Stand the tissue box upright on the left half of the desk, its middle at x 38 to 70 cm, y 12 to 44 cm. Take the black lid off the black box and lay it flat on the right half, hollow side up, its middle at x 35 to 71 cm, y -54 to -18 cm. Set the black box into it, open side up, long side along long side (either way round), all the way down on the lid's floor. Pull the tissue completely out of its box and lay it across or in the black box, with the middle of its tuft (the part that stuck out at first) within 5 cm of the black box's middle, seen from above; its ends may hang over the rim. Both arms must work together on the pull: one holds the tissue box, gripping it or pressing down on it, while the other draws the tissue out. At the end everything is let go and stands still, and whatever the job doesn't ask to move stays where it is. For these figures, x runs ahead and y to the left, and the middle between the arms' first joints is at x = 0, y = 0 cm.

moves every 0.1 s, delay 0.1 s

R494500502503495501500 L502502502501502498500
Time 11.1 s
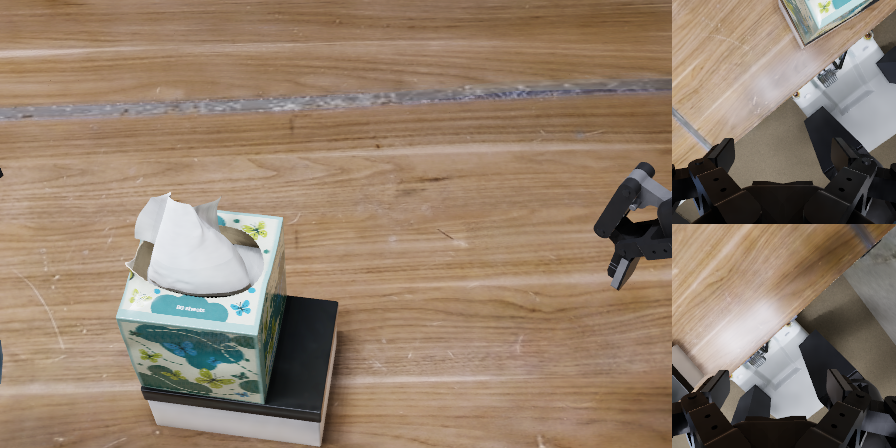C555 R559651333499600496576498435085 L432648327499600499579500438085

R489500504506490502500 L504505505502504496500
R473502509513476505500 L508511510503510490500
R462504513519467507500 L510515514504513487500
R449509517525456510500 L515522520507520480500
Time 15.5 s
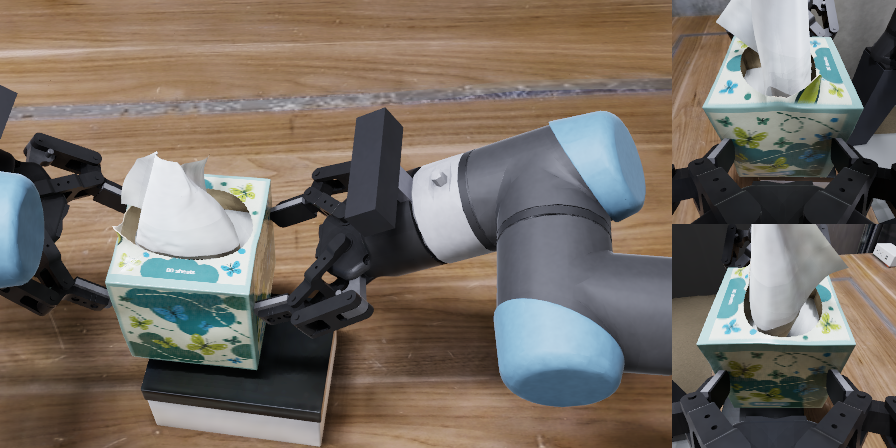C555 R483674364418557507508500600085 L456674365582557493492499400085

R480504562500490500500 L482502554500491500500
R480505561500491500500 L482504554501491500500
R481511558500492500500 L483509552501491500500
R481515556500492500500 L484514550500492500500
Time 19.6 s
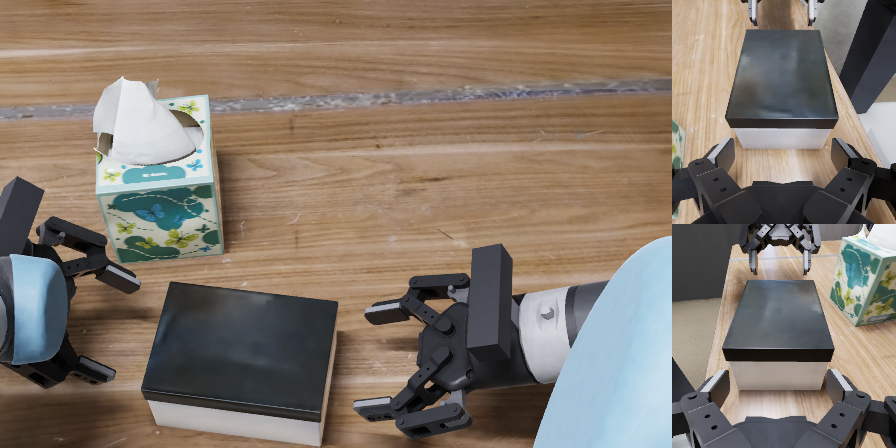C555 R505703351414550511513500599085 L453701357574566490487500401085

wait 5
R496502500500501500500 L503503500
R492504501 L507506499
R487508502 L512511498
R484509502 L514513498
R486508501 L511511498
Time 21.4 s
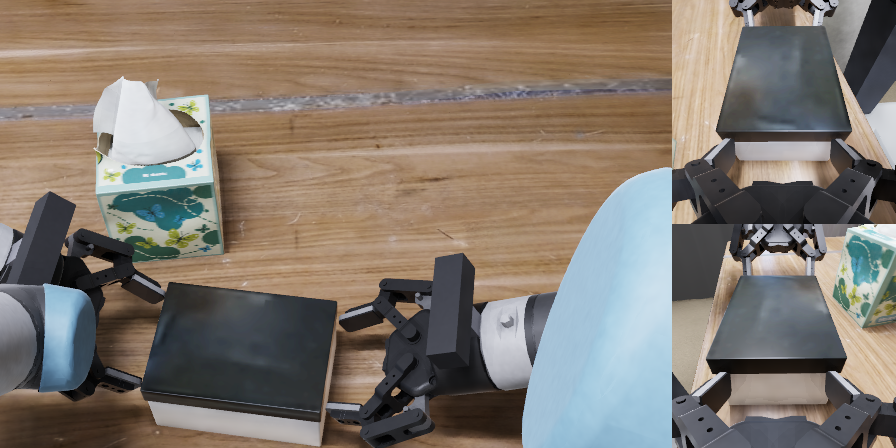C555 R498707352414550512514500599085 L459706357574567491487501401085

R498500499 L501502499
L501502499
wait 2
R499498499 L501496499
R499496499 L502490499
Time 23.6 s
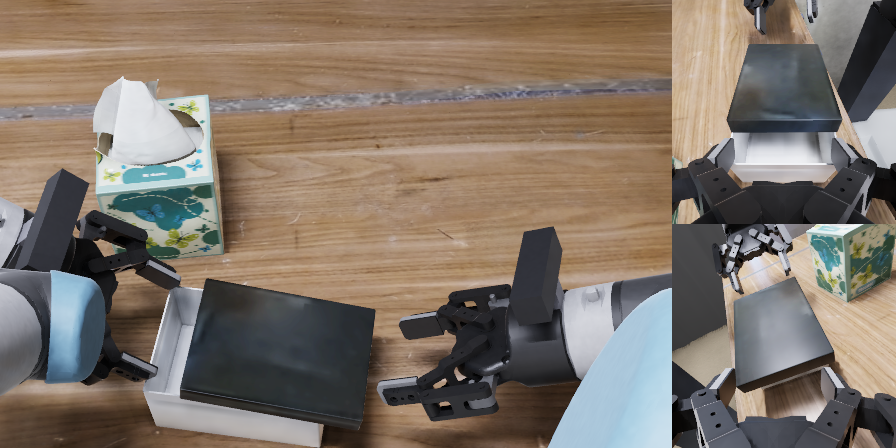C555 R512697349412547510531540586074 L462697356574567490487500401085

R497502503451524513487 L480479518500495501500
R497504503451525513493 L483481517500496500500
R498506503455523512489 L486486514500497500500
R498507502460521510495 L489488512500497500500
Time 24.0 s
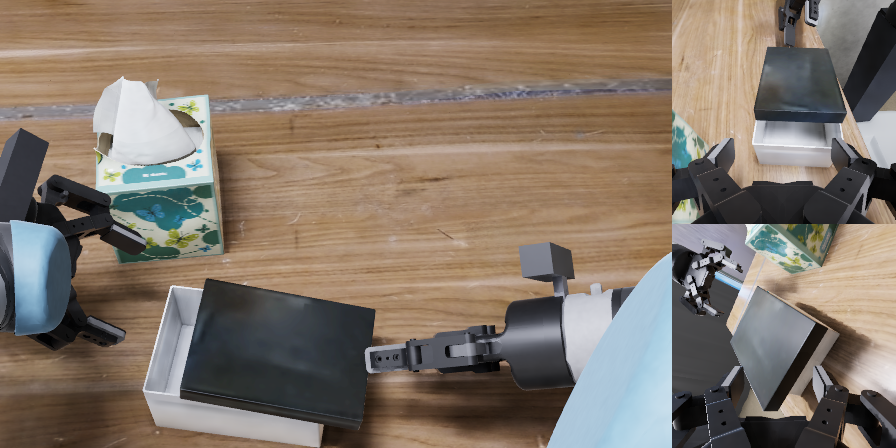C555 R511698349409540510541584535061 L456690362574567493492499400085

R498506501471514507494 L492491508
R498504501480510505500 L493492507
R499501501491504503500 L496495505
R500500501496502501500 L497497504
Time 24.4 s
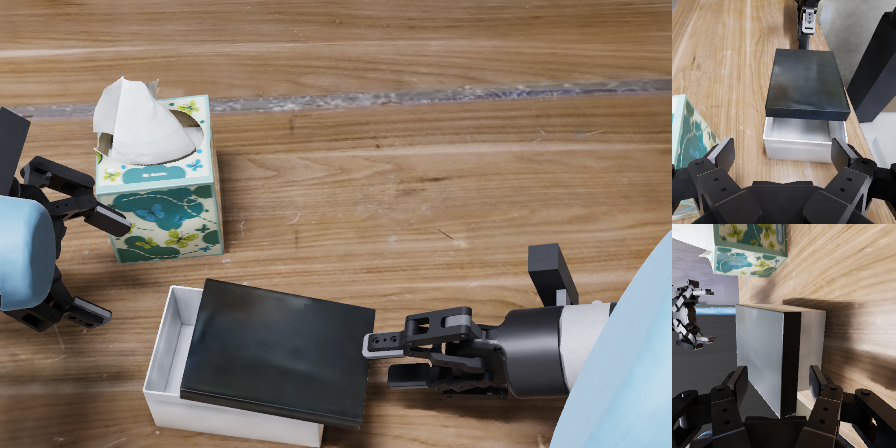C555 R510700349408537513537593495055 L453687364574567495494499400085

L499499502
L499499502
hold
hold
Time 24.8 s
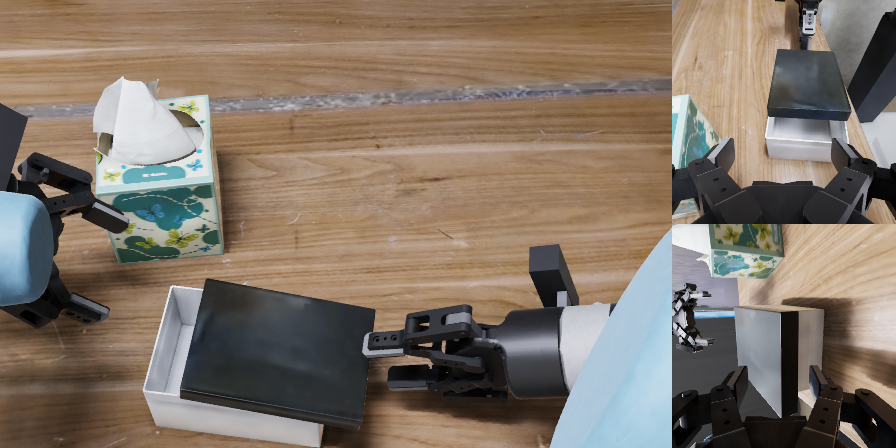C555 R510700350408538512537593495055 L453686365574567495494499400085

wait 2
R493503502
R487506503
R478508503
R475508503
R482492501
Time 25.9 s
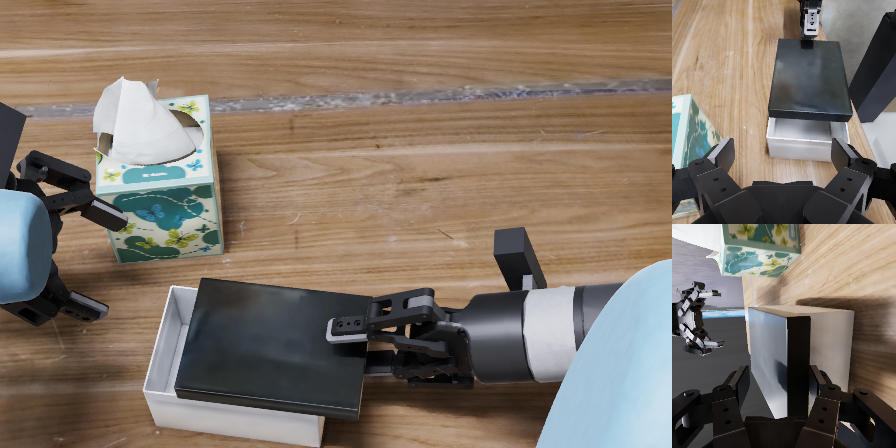C555 R502694351408537512537593494045 L453686365574567495494499400085

R502477500501500500481
R501486501501500500473
R501491501500500500486
R500496501500500500479
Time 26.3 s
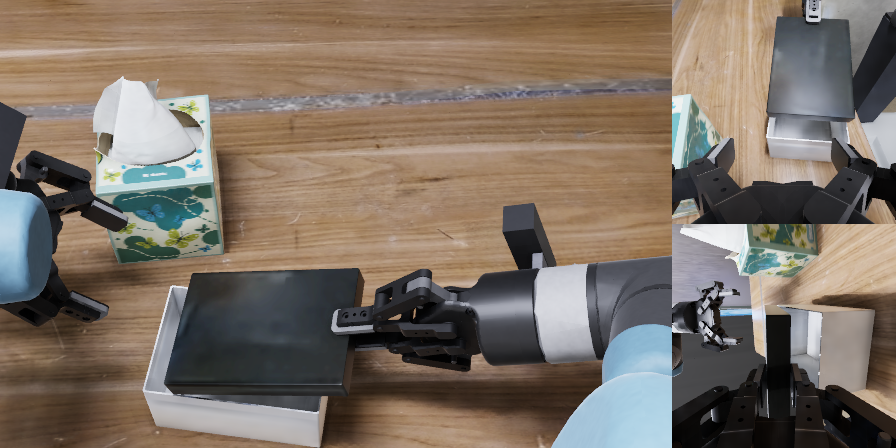C555 R503687351408537512537593495021 L453686365574567495494499400085

R500496501500500500479
R500498501500500499479
hold
hold
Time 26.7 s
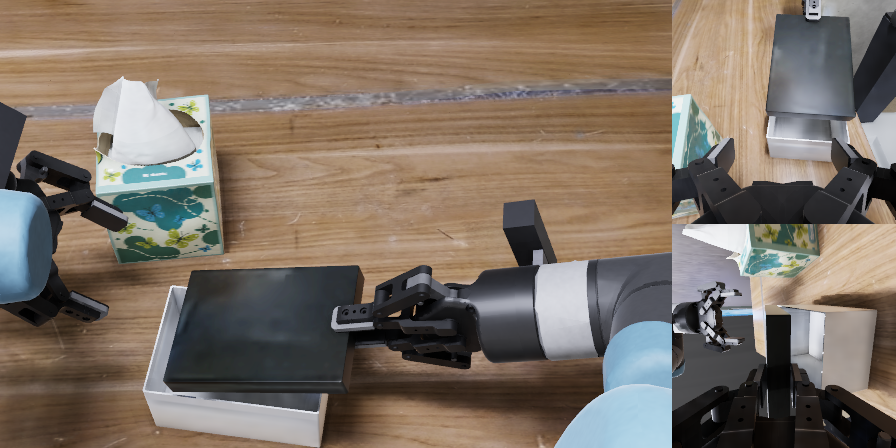C555 R503686351408538512537593494021 L453686365574567495494499400085

hold
hold
R501492500
R501485500
R509471503514495498490
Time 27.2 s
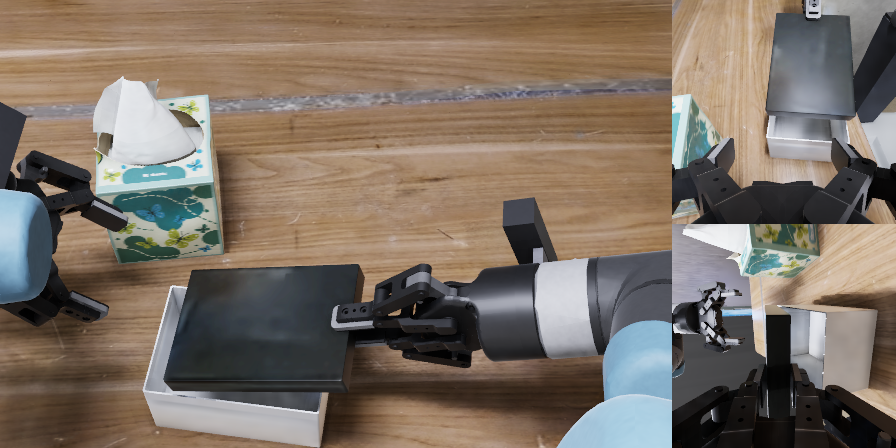C555 R503683351408538512537593495021 L453686365574567495494499400085

R517464507527489495490
R527463511541484492490
R530469512543482491490
R534478513546481491490
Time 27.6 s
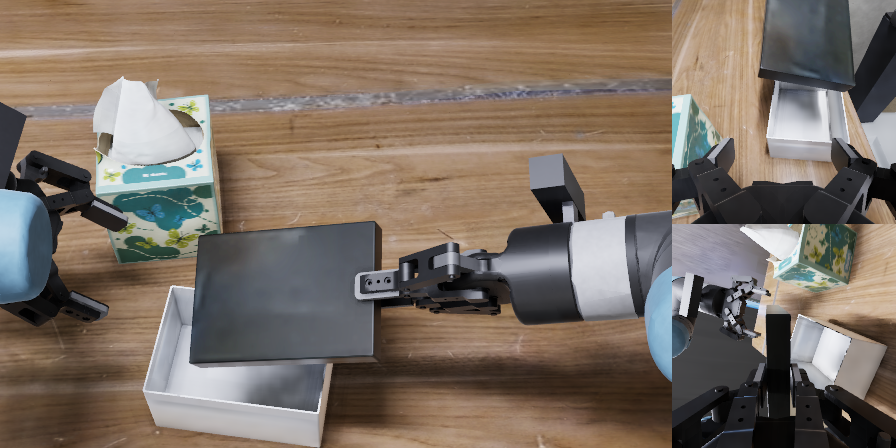C555 R510672354408538512540583538020 L453686365574567495494499400085

R535483513545481491490
R536490513546481491490
R536493514546480491490
R537498514547479491490
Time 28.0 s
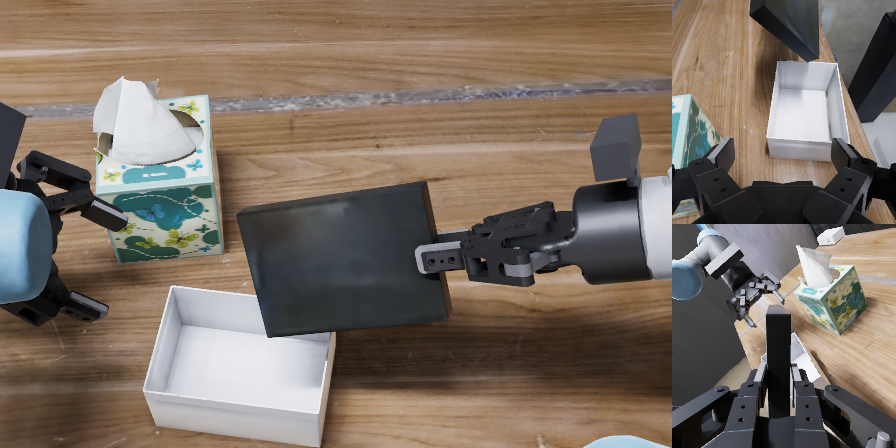C555 R522666359409540513531543585020 L453686365574567495494499400085

R537501514547479491490
R538505514548479490490
R538507515548479490490
R539512515548478490490
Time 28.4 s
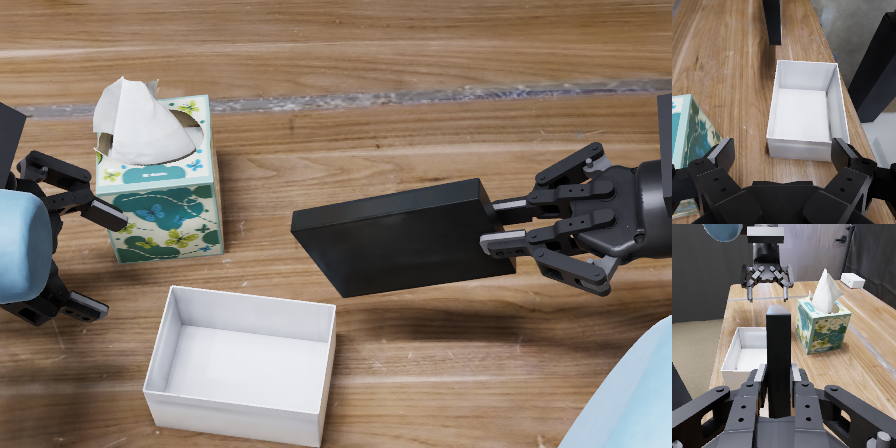C555 R535667364410541513506483598020 L453686365574567495494499400085

R539515514548478490490
R539521514549477490490
R539524514549477490490
R538535515549477490490
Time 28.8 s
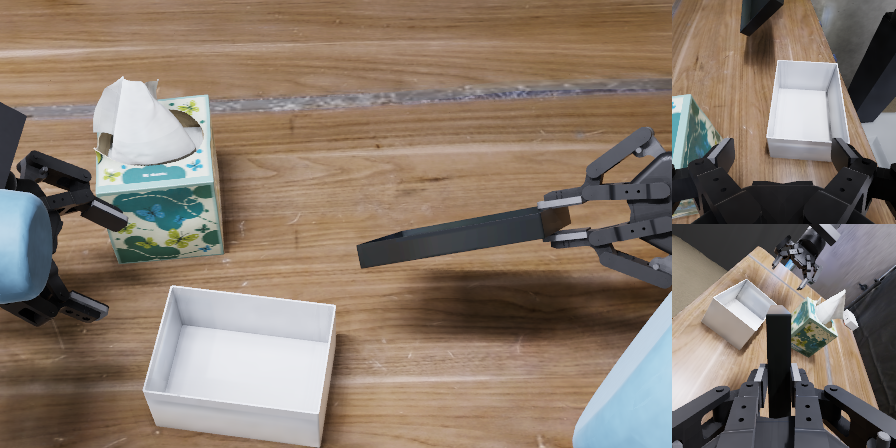C555 R549674370410542513477430568020 L453686365574567495494499400085

R538543514549477489490
R531552511542480491490
R525554509534483492490
R513543505518491496490
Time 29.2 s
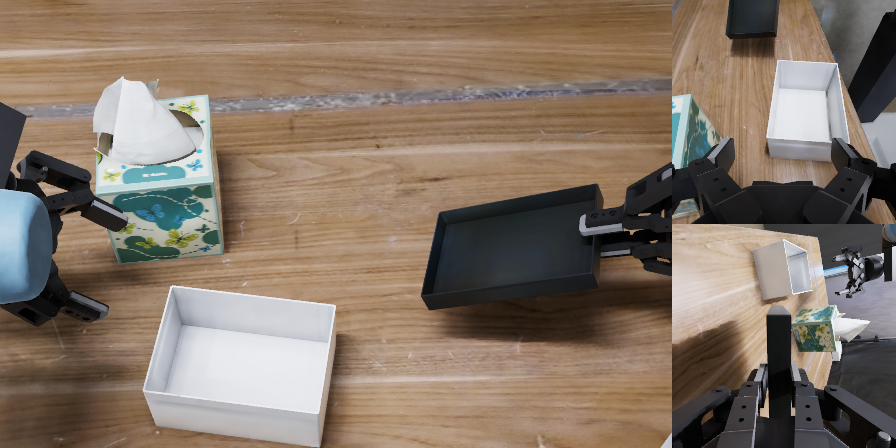C555 R560690374411544514458410514019 L453686365574567495494499400085

R506530502508496498490
R501514499
R501507499
R500503499
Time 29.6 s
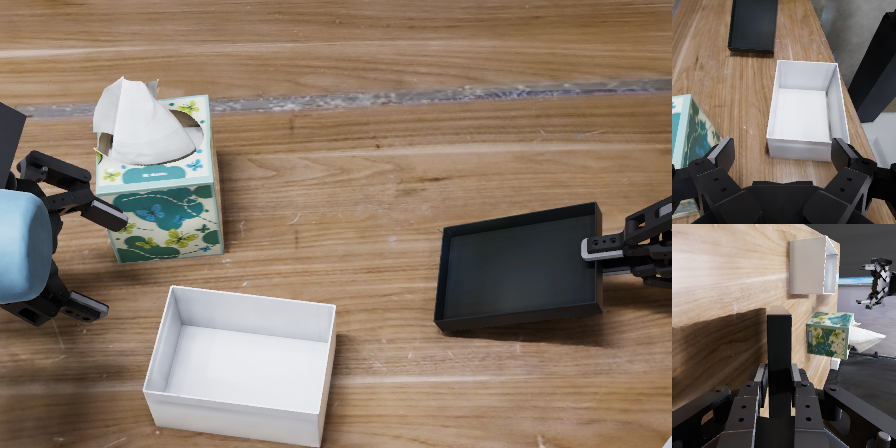C555 R561697375411544514456410506019 L453686365574567495494499400085

R500502499
R500502499
R500502499
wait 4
R500501499 L498499501
R500502499 L496498502500499500500
R501504499499500500514 L494497502
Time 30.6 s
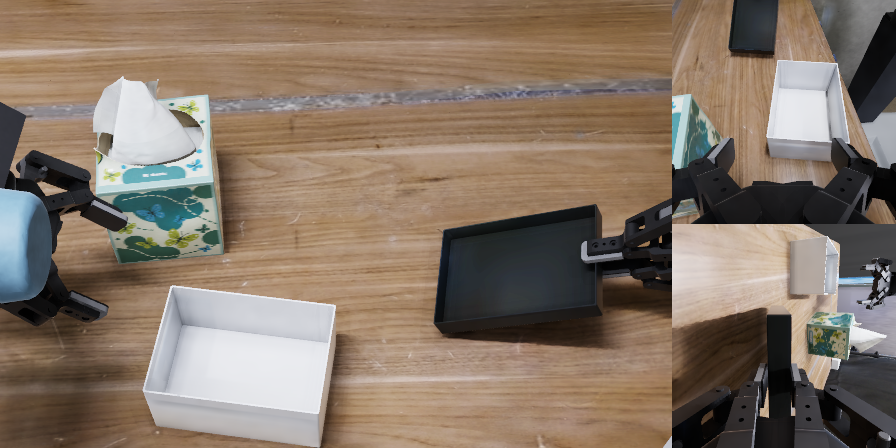C555 R561698375411544514456410506019 L452686365574567495494499400085

R501506499499499499500 L494497502
R503513499498499493514 L493495504
R505519499497499486507 L492494505501499500500
R505528499496499478509 L490493506
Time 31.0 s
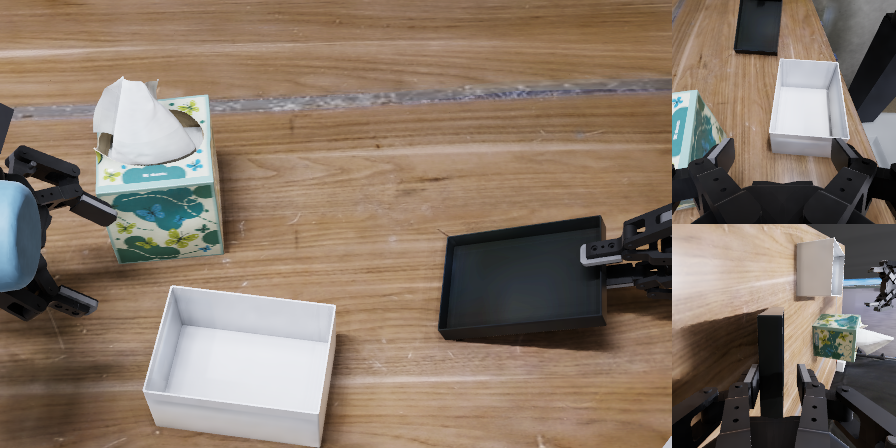C555 R562701374413549512452413507033 L450685366574567496495499400085

R503531499495499474509 L488492507501498500500
R505527499497500478510 L485490510
R509518499498500484500 L484490512500498501500
R516504498499500493500 L483489515500497501500
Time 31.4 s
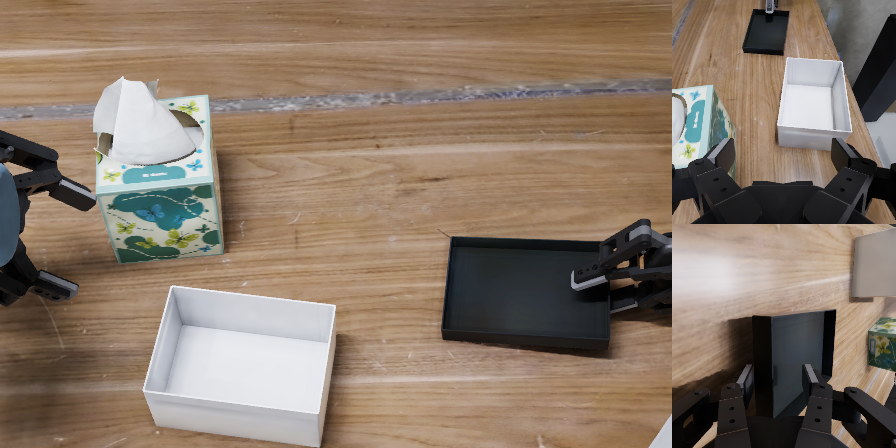C555 R565712374431572510429431511045 L445682369574567498497500400085

R520494497499500497500 L482489516500497501500
R504476497497507497500 L483490519500497500500
R486464498495514495500 L484491521500497500500
R459467499491523492500 L488494523500496500500
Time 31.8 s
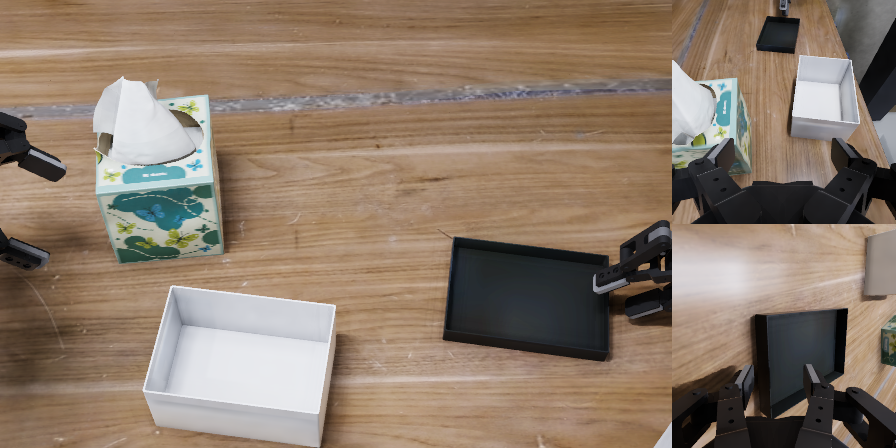C555 R567707372436576511426435519045 L439678375574567500501500400085

R447480500489526491500 L490495524500496500500
R438491500487528490505 L495498526500496500500
R439491500487528491505 L498499528500497501500
R439491499488528491506 L502501527500497501500
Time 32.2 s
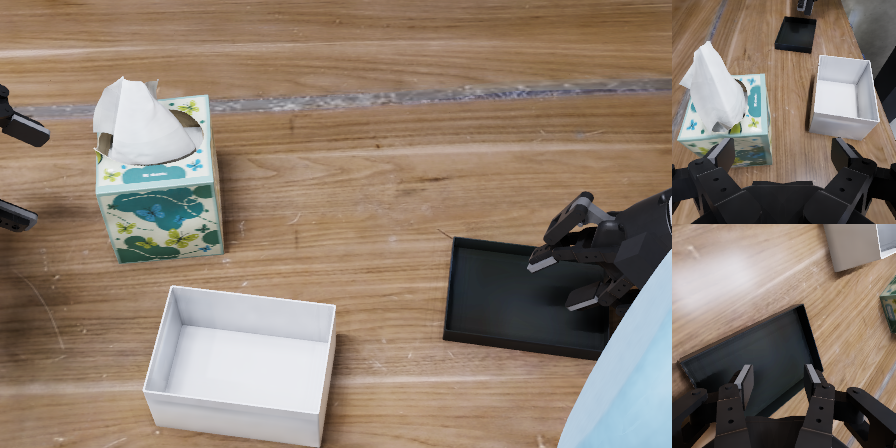C555 R550702372449584518430447548047 L436677383574568504505500400085

R438491498488528491500 L505502527500497501500
R437491498488528490500 L508504524500497500500
R436492498488529491500 L510505523500497500500
R434490499488530490500 L510506519
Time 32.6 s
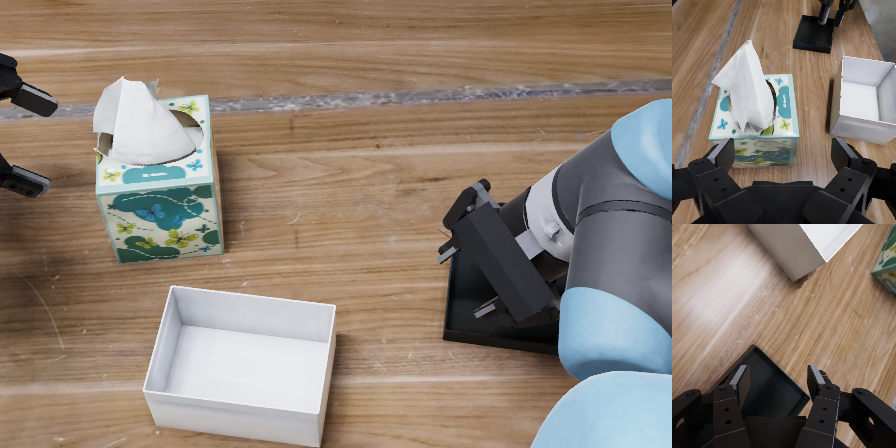C555 R525700370469593519451467580051 L437678393573568507510500400085

R432490499487531490500 L510505517
R429489499486532489506 L509505513500499500500
R428490498485533490506 L508504511
R432490498487531490506 L507503508
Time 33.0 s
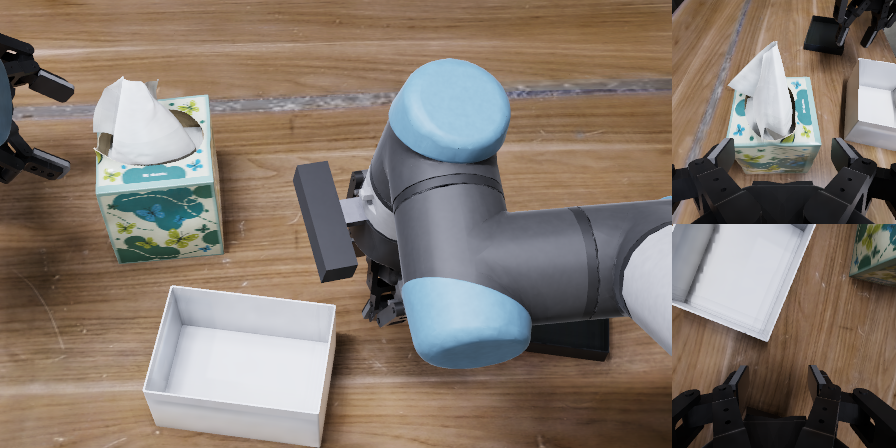C555 R501697368488599511484488598057 L440680399573568508512500401085

R438491498488528491500 L506503507
R454493499492520493500 L506502506500499500500
R467495499494514496500 L505502506
R485497499497506498500 L504501503
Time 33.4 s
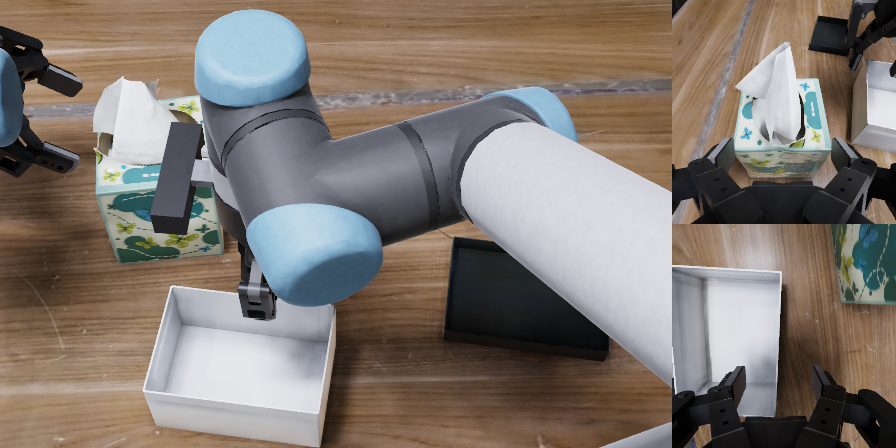C555 R484695367499600501510499599058 L441681401573568509512500401085

R493498500 L503502501
R499499501 L502501500
R498499501 L502501500
R498498501
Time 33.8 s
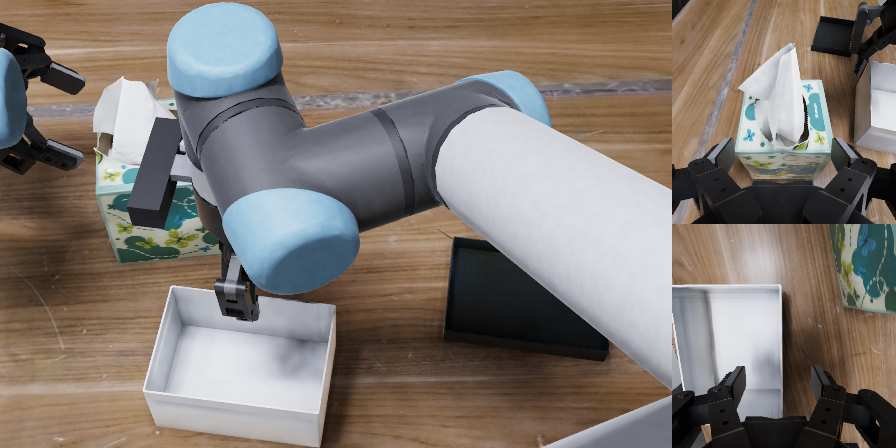C555 R481695367500600499514501599058 L441681401573568509513500401085

R499498501
hold
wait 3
R499507500
R499515501
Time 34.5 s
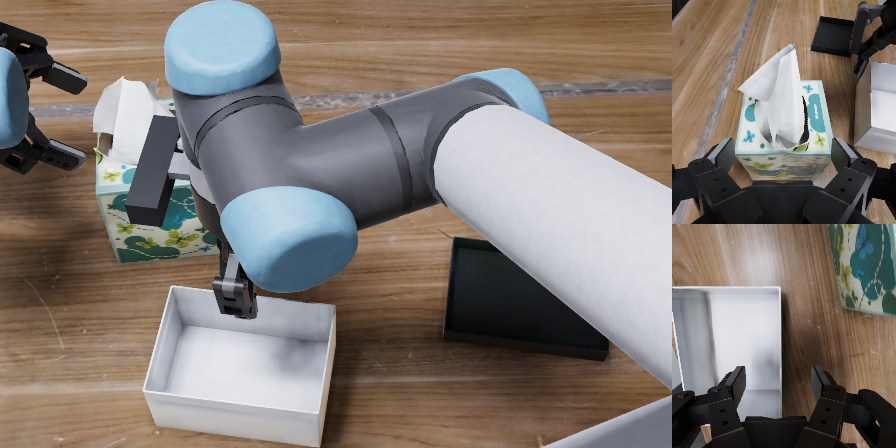C555 R481694367500600499514501599058 L442681401573568509512500401085

R499524501500499501494
R499529501500499500494
R500524500500500500481
R500516499500500500486
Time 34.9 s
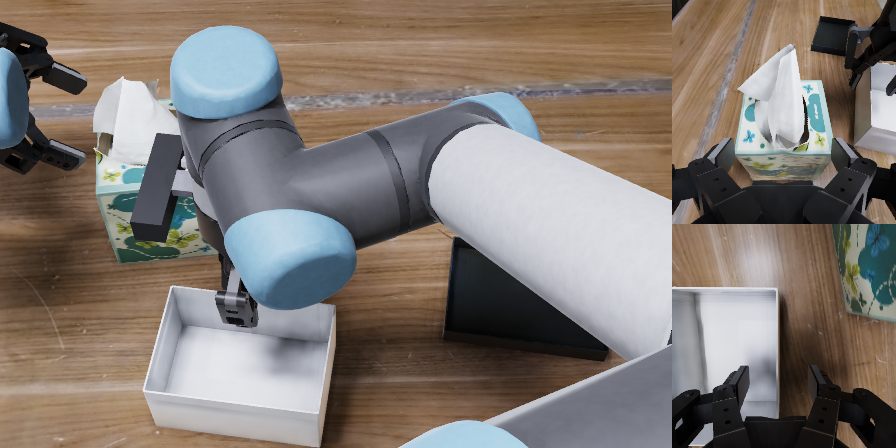C555 R480703368500600500513500599050 L442681401573568509512500401085

R501506498500500500470
R501503498500500500482
R501501498500501500472
R500501498499500500486
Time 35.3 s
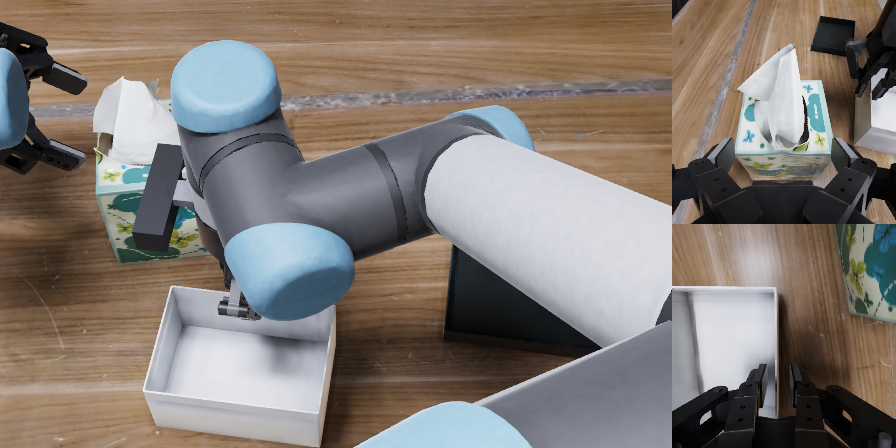C555 R481704368500600500513500599019 L442681401573568509512500401085

R500500499499500500481
R501500499500500500492
R501500499500500500494
hold
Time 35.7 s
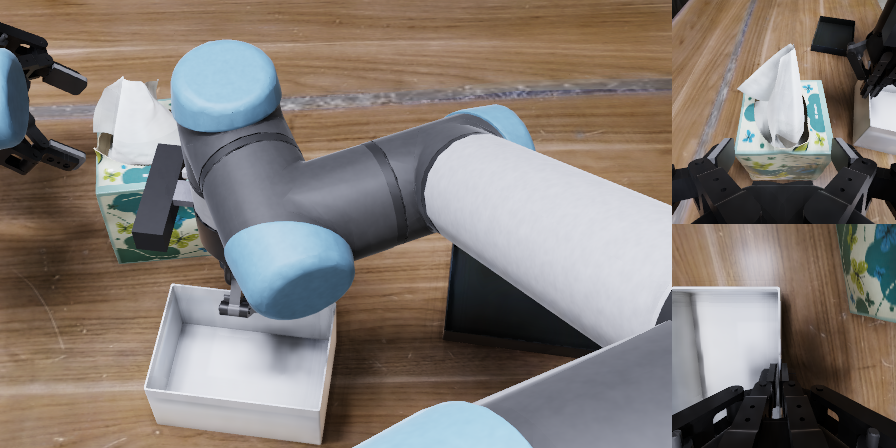C555 R481704368500600500513500599003 L442681401573568509512500401085

hold
hold
hold
R500494500
R500487500
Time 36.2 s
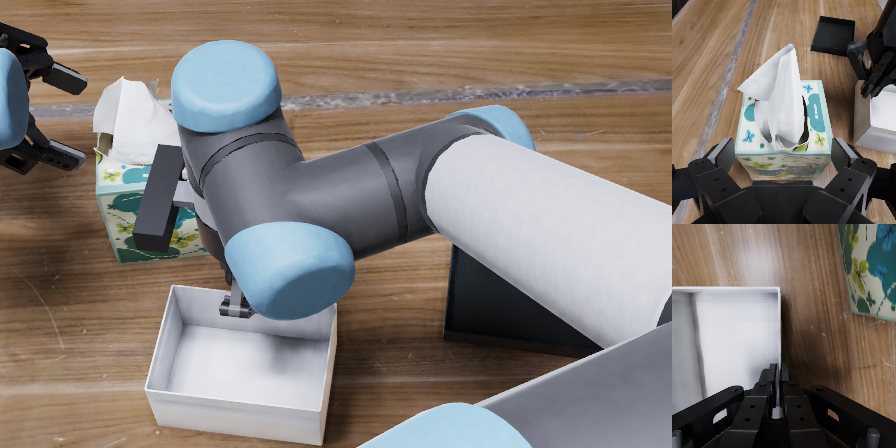C555 R481704367500600499513501599003 L442681401573568509512500401085

R509472503
R519462505
R543469510499501499497
R559484513497501499497
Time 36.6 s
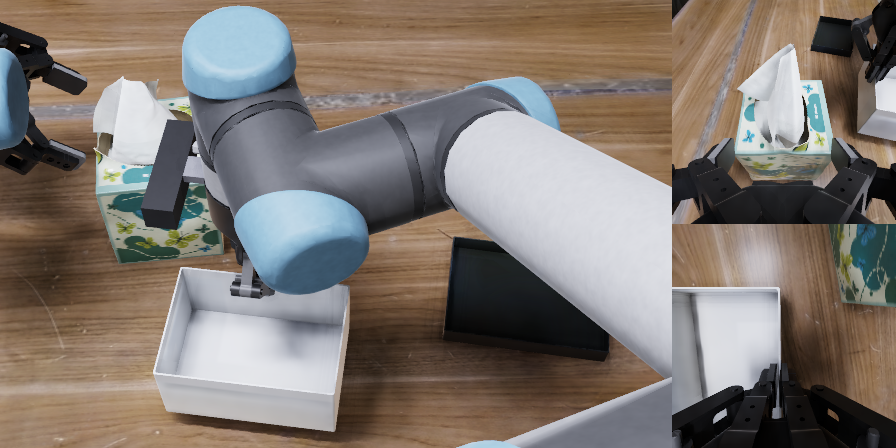C555 R487694369500600499513501599003 L442681401573568509512500401085

R571496517497501499497
R571497516497500499497
R571498515497500498497
R572498514496500498497
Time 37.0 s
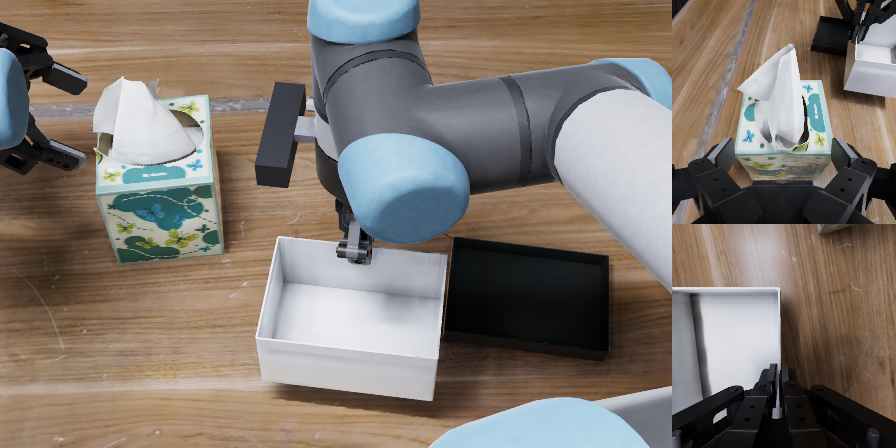C555 R512693375502600494514505599003 L442681401573568509512500401085

R572499515496500498497
R572498515497500498497
R565498514497500498497
R559498513
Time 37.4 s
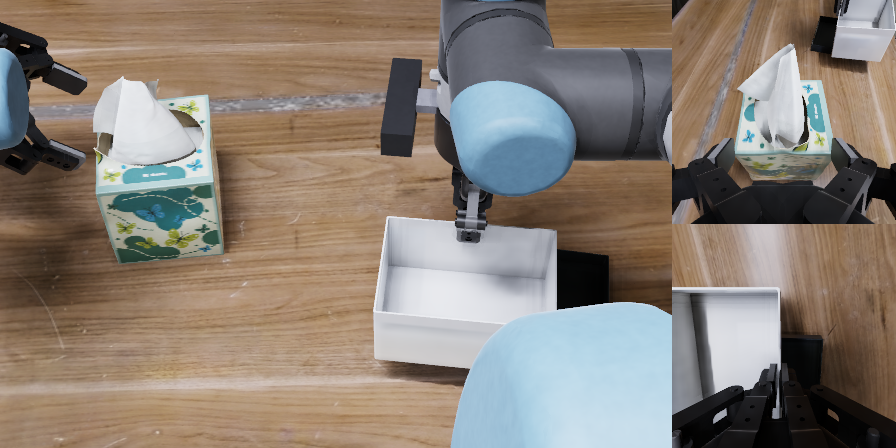C555 R537693381505599490515509598003 L442681401573568509512500401085

R542499510
R530499507499500500497
R513499504
R506499503
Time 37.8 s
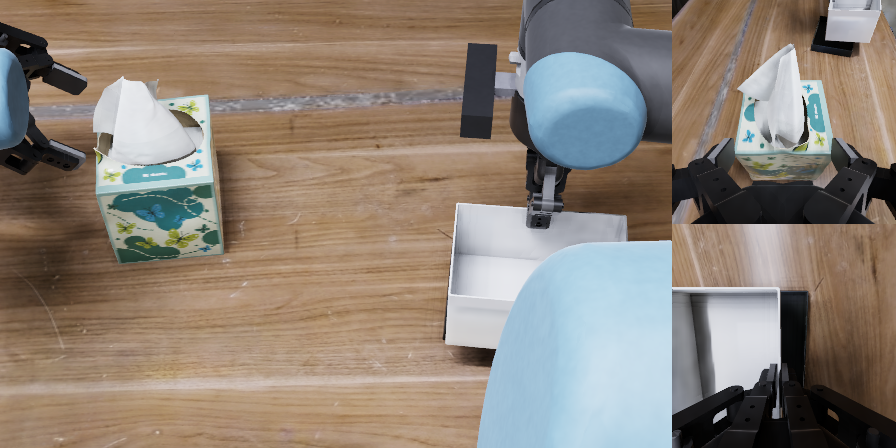C555 R550692384505599488515511598003 L442681401573568509512500401085

hold
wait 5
R501504506
R503508511500501499497
R504514515
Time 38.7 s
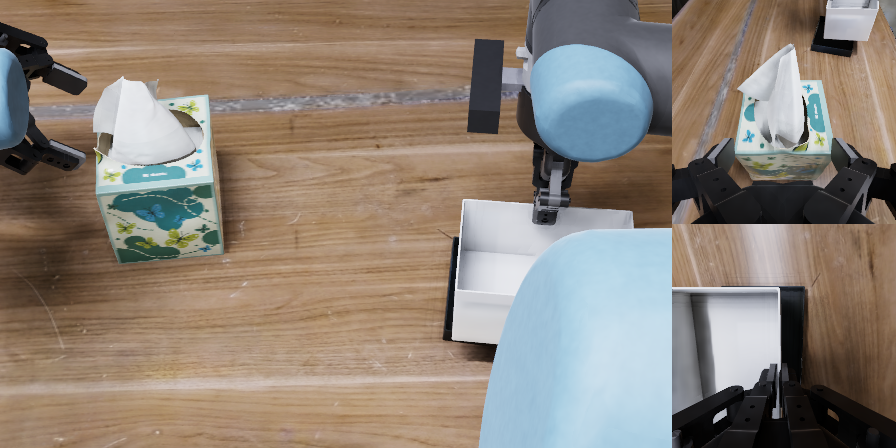C555 R550694386505599488515511598003 L442681401573568509512500401085

R504516515
R501514512
R499510508
R496504507
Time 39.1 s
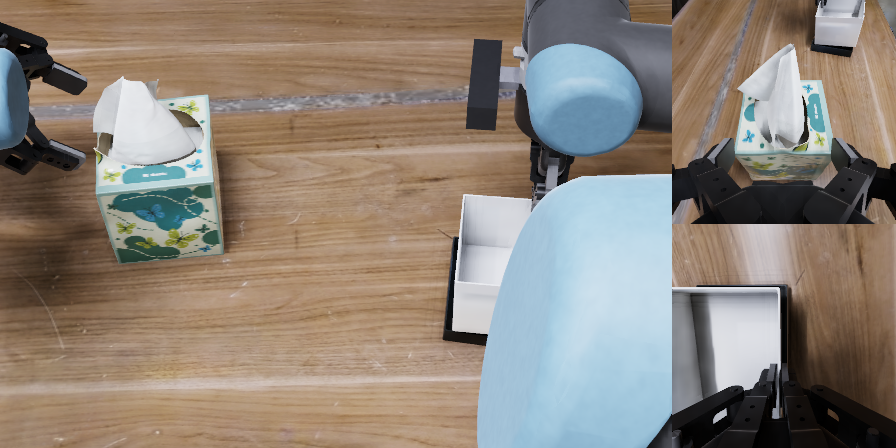C555 R551699390506599488516511598003 L442681401573568509512500401085

R494502508
R494501507502501501497
R496503504504501502497
R498504500506501503497
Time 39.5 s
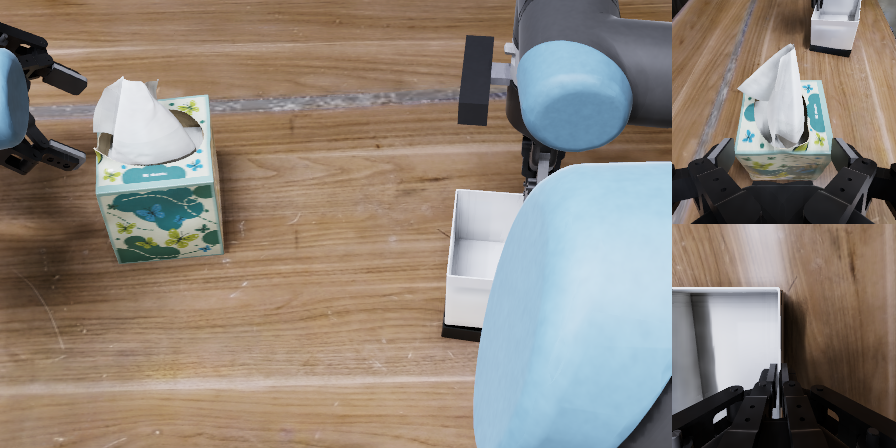C555 R549699393505599490516509598003 L442681401573568509512500401085

R500504497508500503497
R501504495508500503497
R501504496507500503497
R501504497504500502497
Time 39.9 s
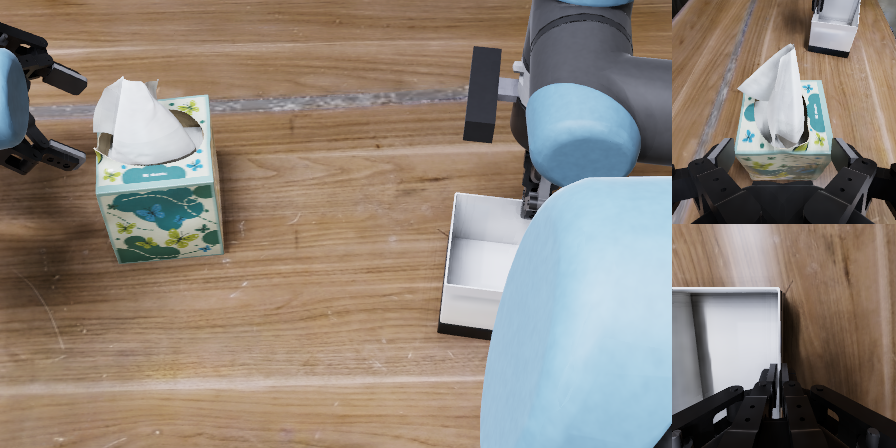C555 R549701392502600497516502599003 L442681401573568509512500401085

R501505498
R501503499
hold
hold
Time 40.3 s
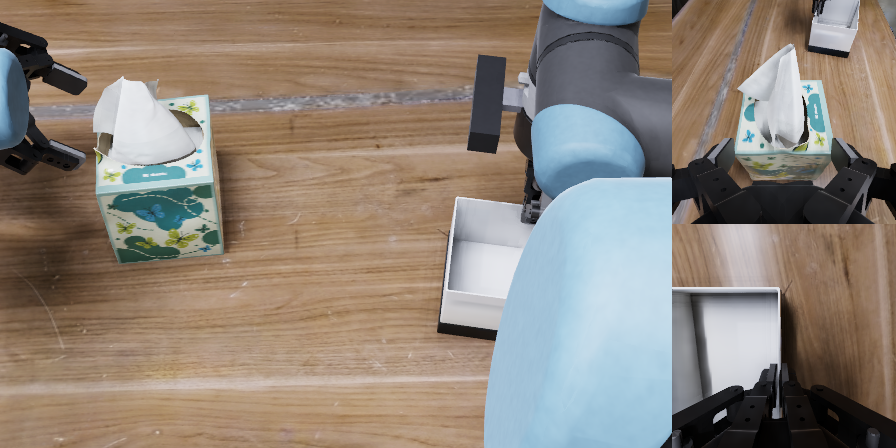C555 R549703392500600500516500599003 L442681401573568509512500401085

hold
R500500499500500500514
hold
R500499499500500500514
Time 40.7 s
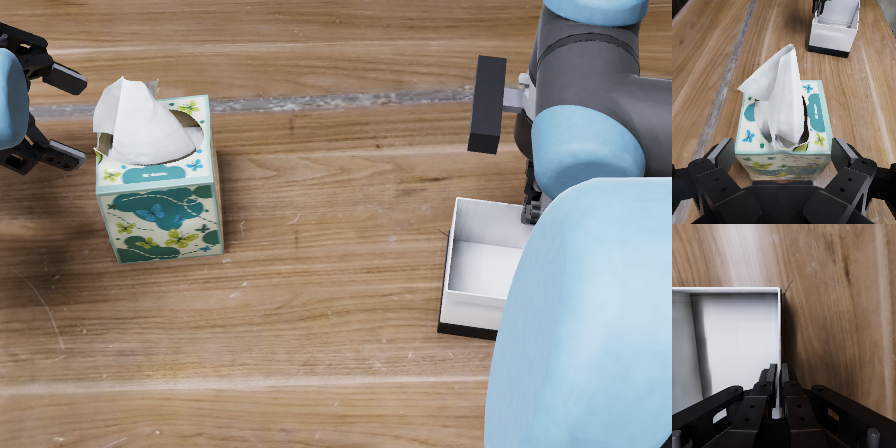C555 R549703391500600500516500599009 L442681401573568509512500401085

hold
R496479500500500501515
R493460501500500502515
R473449505500498506520
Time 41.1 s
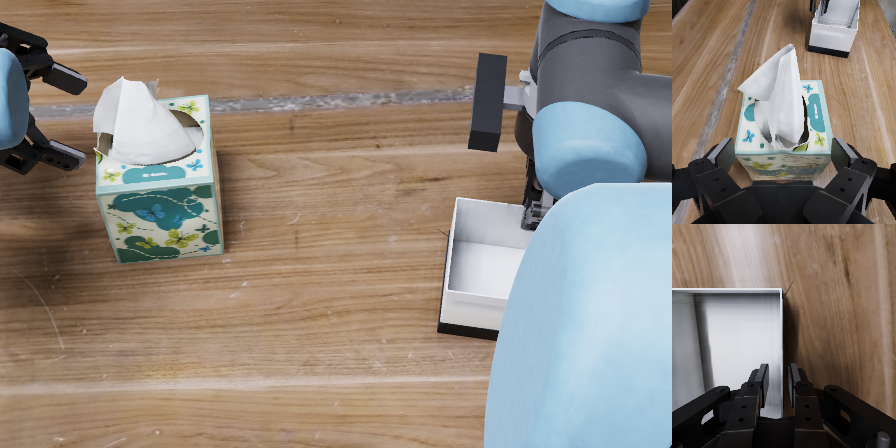C555 R549697391499600500516501599031 L442681401573568509512500401085

R456454508501496509509
R438461511501494513512
R435464512501494514506 L500501500
R432466513501494514511
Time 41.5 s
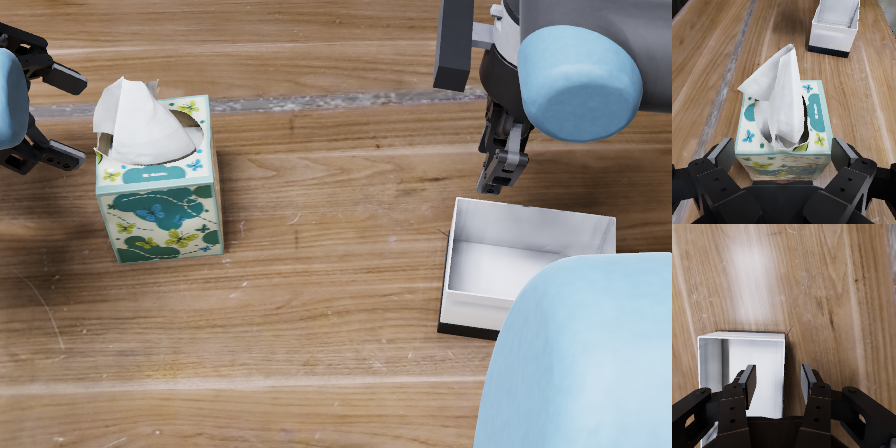C555 R530682394485599499510502599045 L442681401573568509512500401085

R432467513501494514506
R432469512501494514512
R432471512500494515506
R431473512500494515511
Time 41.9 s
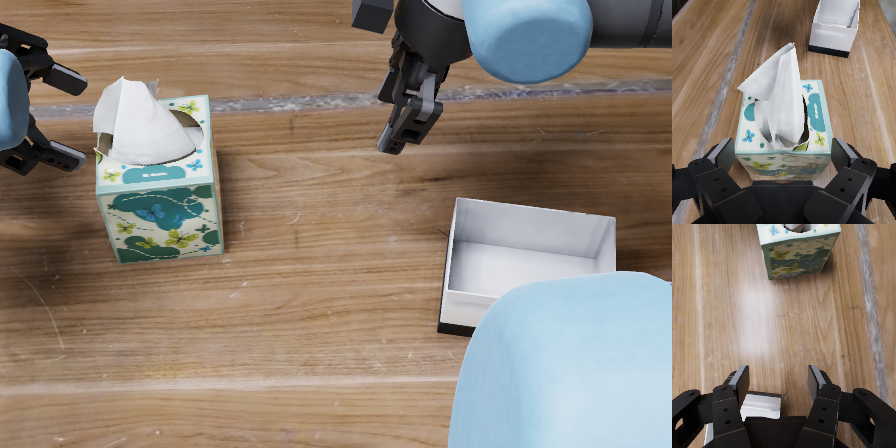C555 R506671397468595498502502600058 L442681401573568509512500401085

R430474512500493515506
R429477512501493515513
R428479512501493515507
R433486512501494514510
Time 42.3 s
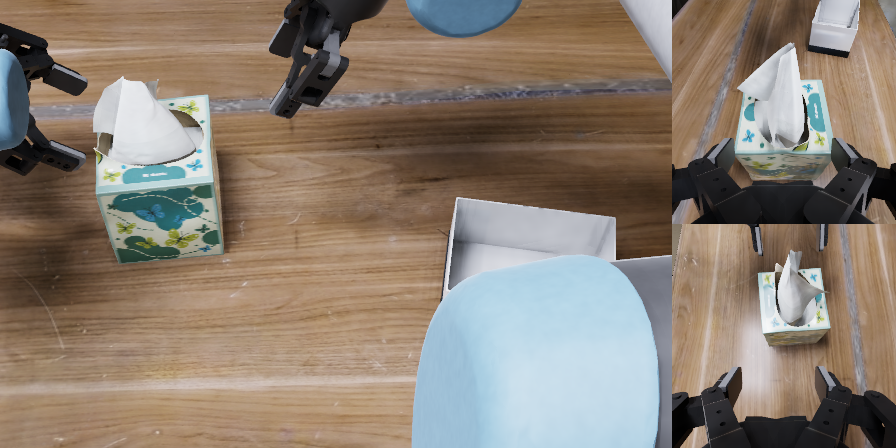C555 R481662401451587495494502600070 L442681401573568509512500401085

R438491511500495513505 L500500499
R456499508500496509506
R469503505500497506500
R486504502
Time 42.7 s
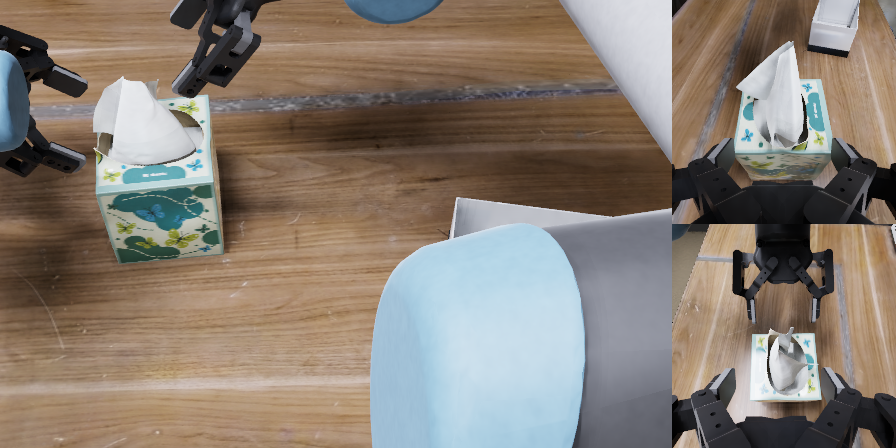C555 R464660403441580493488500599076 L442681401573568509512499401085

R493502501
R498501501
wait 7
R496505500 L503502500
R492511499500501500500 L506504501
